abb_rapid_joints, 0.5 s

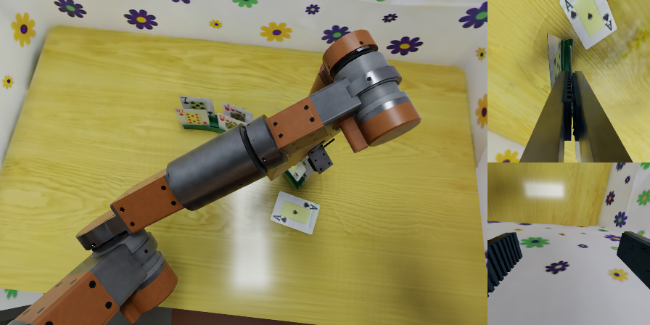R joints -9 121 129 -115 98 -132 18, 381 -362 429, 29 1 -96, 96 1 29, 88. L joints -137 -115 147 -70 -29 114 75, 460 -30 120, -1 1 -100, -58 81 1, 1. Camera 282 67 664, 29 -1 -96, -1 -100 1
T_ROB_R: MoveAbsJ [-9.0,120.7,129.2,-115.5,98.1,-132.5,17.9], vmax, fine, tool0;
T_ROB_R: g_MoveTo 88.0;
T_ROB_L: MoveAbsJ [-136.6,-115.5,146.5,-70.3,-29.1,114.2,75.4], vmax, fine, tool0;
T_ROB_L: g_MoveTo 0.9;

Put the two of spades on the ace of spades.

T_ROB_L: MoveAbsJ [-134.1,-117.2,145.3,-82.3,-28.0,125.1,61.6], vmax, fine, tool0;
T_ROB_L: g_MoveTo 0.0;
